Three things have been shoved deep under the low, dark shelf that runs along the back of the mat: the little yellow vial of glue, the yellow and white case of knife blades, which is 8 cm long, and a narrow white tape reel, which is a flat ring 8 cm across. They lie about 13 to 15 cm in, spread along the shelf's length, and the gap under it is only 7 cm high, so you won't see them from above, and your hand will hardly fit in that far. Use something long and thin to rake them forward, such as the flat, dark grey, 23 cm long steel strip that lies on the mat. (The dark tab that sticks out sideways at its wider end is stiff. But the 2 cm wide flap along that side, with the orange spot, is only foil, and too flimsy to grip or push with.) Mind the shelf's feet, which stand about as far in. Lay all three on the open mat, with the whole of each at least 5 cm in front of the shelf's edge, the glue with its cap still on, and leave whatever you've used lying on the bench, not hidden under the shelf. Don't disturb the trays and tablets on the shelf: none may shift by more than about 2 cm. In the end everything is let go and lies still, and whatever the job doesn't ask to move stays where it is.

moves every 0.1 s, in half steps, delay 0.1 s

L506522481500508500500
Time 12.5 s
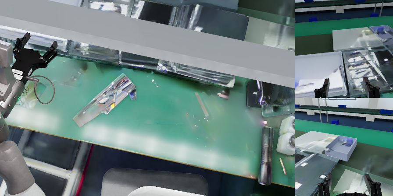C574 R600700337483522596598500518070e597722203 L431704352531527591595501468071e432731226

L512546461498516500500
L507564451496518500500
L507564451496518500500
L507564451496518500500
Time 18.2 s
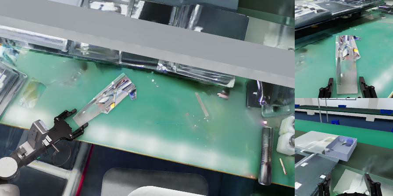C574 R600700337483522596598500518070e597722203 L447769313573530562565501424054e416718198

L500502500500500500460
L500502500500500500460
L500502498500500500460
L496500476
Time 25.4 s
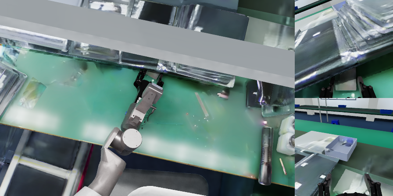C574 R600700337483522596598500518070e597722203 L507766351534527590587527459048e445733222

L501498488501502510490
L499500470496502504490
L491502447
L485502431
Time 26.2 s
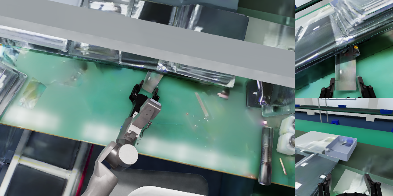C574 R600700337483522596598500518070e597722203 L502766337533531589584532457048e433730214

L482502438500506500490
L479500434500506500490
L480502440498506500490
L478500440498506500490
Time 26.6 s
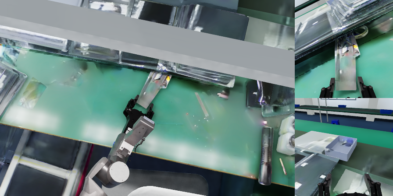C574 R600700337483522596598500518070e597722203 L498766325536532588583532454048e425725205

L473500436500508500490
L476502440500508500490
L474502440498508502490
L471500437498510502490
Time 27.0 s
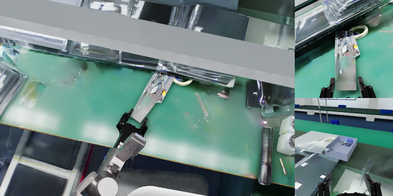C574 R600700337483522596598500518070e597722203 L493766313540532586580532450048e417718199

L474500444500510500490
L472502445500510500490e463454474
L468500439498512500490e457446474
L473502449498512502490
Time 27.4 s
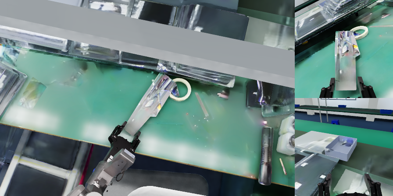C574 R600700337483522596598500518070e597722203 L488765302546532583577532444048e408709194

L475500454498512502490
L478500458498512502490
L480502460498510502490
L490500477
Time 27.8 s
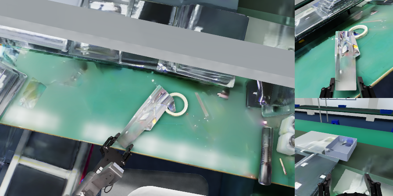C574 R600700337483522596598500518070e597722203 L483765293552534578572533438048e400700192

L490500481500504500490
L490498481500506500490
L490502485
L498500500504502496490
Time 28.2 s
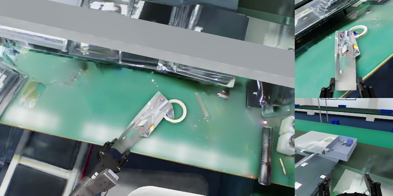C574 R600700337483522596598500518070e597722203 L480765289555534576569533436048e397697192

L501498510509502491490
L501500510505500493490
L497494508497500492490
L493486511493500487490
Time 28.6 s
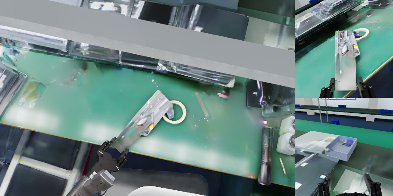C574 R600700337483522596598500518070e597722203 L480765290557530577571531436047e397697193

L493486509495502492490
L498494502
Le506502495
hold
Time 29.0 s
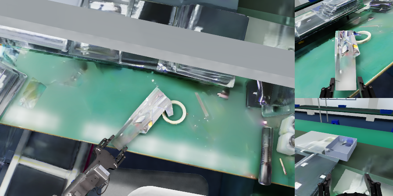C574 R600700337483522596598500518070e597722203 L479763292558529576571526435047e396696194

hold
hold
hold
L484502518500500498490
L467502534497502494490
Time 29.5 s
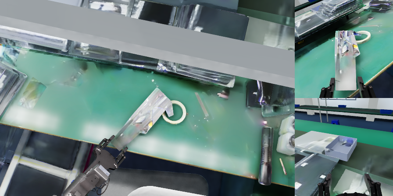C574 R600700337483522596598500518070e597722203 L479763292558529576571526435047e396696194

L451502549496504496490
L447502554496504496490
L449500551496504496490
L451502551496504496490
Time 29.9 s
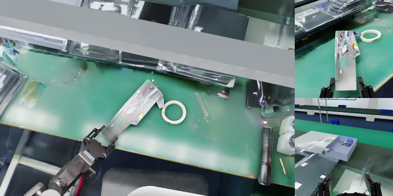C574 R600700337483522596598500518070e597722203 L471763299561530574571520433047e392695199

L449500555496504498490
L448502558496502498490
L448500558496502496490e493506529
L448502558496504496490
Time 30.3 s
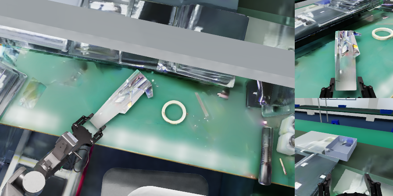C574 R600700337483522596598500518070e597722203 L461764310564531570570513430047e388694207

L448500560498502496490
L448500564496502498490
L450502563494502499490
L452500563496502498490
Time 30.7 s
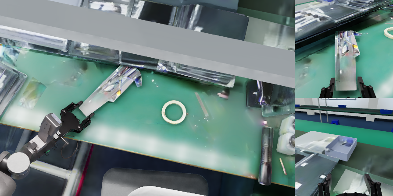C574 R600700337483522596598500518070e597722203 L451765321567532567569508428047e387696214

L454502563496502496490
L456504565494502497490
L456504565494502499490
L465502568494502499490
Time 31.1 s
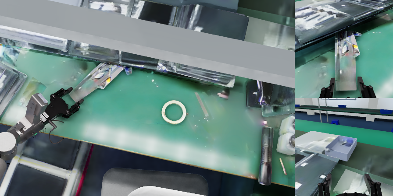C574 R600700337483522596598500518070e597722203 L442766333569534564567503426047e388700222

L467504572494500501490
L476500561
L487500550498500500490e520526534
L496504543496500500490
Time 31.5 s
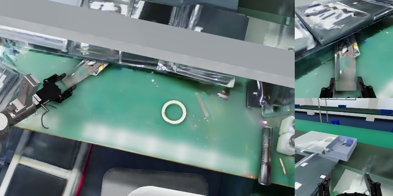C574 R600700337483522596598500518070e597722203 L437766344569536563567501426047e390703230

L509500545496500502490
L520498540496500504490
L520498522
L522498516
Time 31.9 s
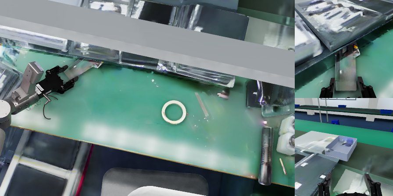C574 R600700337483522596598500518070e597722203 L438767352568540561567500425047e393707236

L524500514
L523500512
L519500510498500500490
L519500508
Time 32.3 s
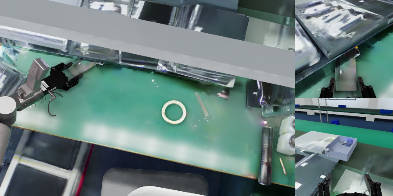C574 R600700337483522596598500518070e597722203 L442768355568541561567500425047e395708238

L519498506
L517500504
L515500505
L517500506
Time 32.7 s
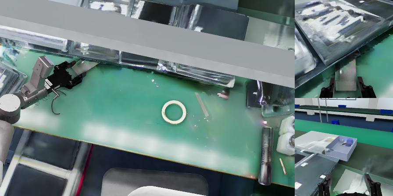C574 R600700337483522596598500518070e597722203 L444768356568541561567500425047e395709239

L515498507
L510498503
L504500502
hold
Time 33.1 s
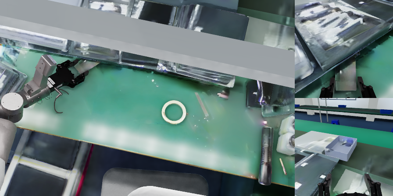C574 R600700337483522596598500518070e597722203 L446767357568541561567500425047e396710239

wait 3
L507496485504492498490
L511492473509482493490
L524494459509474491490
L528496457507468491490
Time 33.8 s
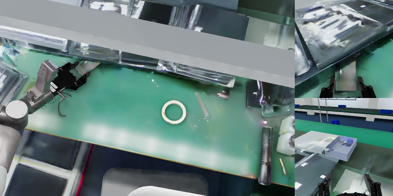C574 R600700337483522596598500518070e597722203 L447766355565538566571501430047e396710235

L539498464503468494490
L538502476502470496490
L543498490502470496490
L544500496500470498490
